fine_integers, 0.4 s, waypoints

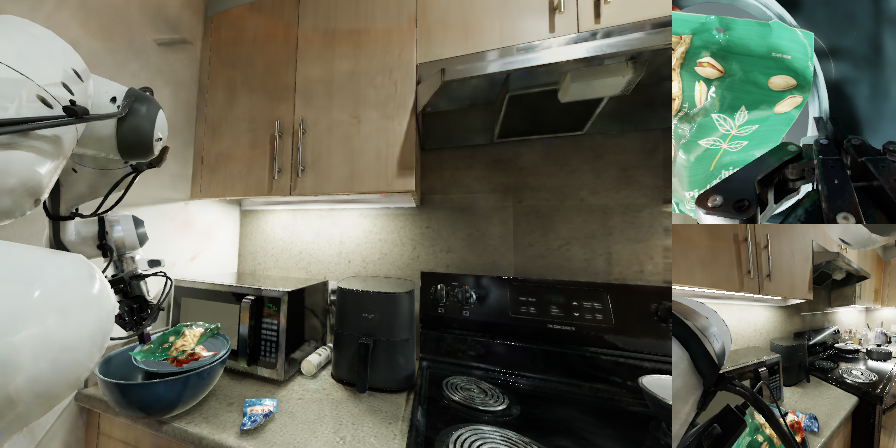R 473 435 158, 12 -31 -94, -30 89 -34, 5. Camera -25 -299 424, 93 37 7, 37 -93 3
47277,43461,15820,-4870,29877,-5112,507

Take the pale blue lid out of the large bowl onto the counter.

45987,24774,18148,-6040,29651,-5277,49
